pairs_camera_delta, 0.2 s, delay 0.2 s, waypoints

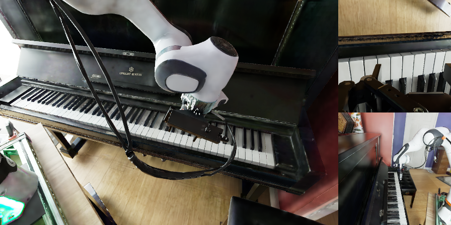R 45 80 612, -21 64 74, -93 -36 6, 88. Camera 553, -5 -70 -71

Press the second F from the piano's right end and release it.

position x=+5 y=-1 z=+1 rotation rx=+1.0 ry=+0.1 rz=-0.1
